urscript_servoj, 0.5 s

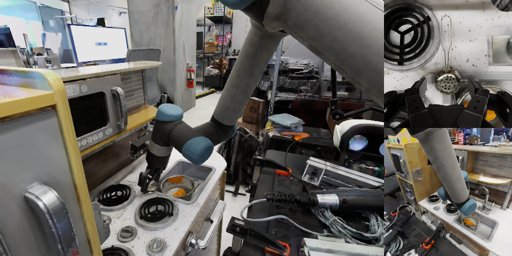R joints -197 -34 101 -174 -84 -17, 695 -46 31, 32 1 -95, 2 -100 0, 64. Camera 291 439 482, 42 -83 -37, -89 -45 0
servoj([-3.4363, -0.5967, 1.7573, -3.0400, -1.4711, -0.2960])
rq_move(64)

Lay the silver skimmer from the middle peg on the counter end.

servoj([-3.4347, -0.5799, 1.7456, -3.0452, -1.4734, -0.2948])
